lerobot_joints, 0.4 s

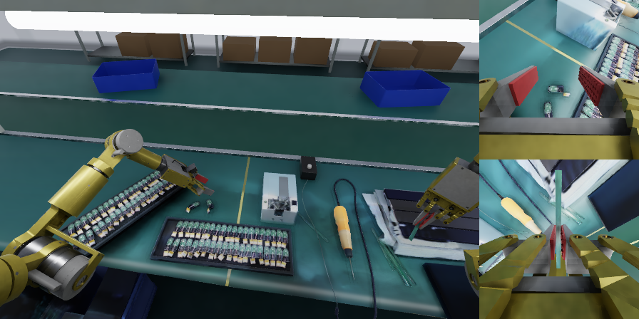R joints -57 67 -95 107 46 -135 -106, 408 -508 209, -5 16 -99, -74 -67 -7, 7. L joints -129 -93 115 -65 -44 74 41, 625 125 119, 19 -63 -75, -92 -39 9, 63. Torso joints 348. Base. Camera 60 1 781, 73 0 -68, -1 -100 -1
{"right_j1.pos": -57.2, "right_j2.pos": 66.8, "right_j3.pos": -95.5, "right_j4.pos": 107.4, "right_j5.pos": 46.5, "right_j6.pos": -134.9, "right_j7.pos": -105.8, "right_grip.pos": 9, "left_j1.pos": -128.9, "left_j2.pos": -93.4, "left_j3.pos": 115.3, "left_j4.pos": -65.2, "left_j5.pos": -44.0, "left_j6.pos": 74.0, "left_j7.pos": 41.1, "left_grip.pos": 75, "t1.pos": 348.1, "forward.pos": 0.0, "left.pos": 0.0, "turn_left.pos": 0.0}

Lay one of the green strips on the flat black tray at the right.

{"right_j1.pos": -72.3, "right_j2.pos": 64.3, "right_j3.pos": -83.4, "right_j4.pos": 108.4, "right_j5.pos": 39.6, "right_j6.pos": -126.0, "right_j7.pos": -99.6, "right_grip.pos": 9, "left_j1.pos": -128.9, "left_j2.pos": -93.4, "left_j3.pos": 115.3, "left_j4.pos": -65.2, "left_j5.pos": -44.0, "left_j6.pos": 74.0, "left_j7.pos": 41.1, "left_grip.pos": 78, "t1.pos": 348.1, "forward.pos": 0.0, "left.pos": 0.0, "turn_left.pos": 0.3}
